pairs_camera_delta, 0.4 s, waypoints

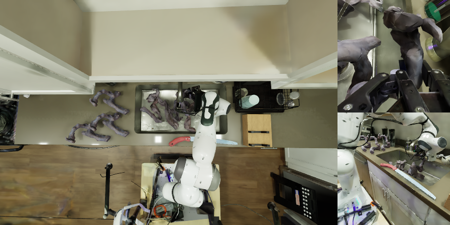R 159 -167 1130, -61 -43 66, -1 -84 -55, 27. Camera 1150, -6 -10 -99

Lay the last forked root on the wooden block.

position x=+52 y=+30 z=-81 rotation rx=-0.9 ry=-0.3 rz=+0.1 grip=-27
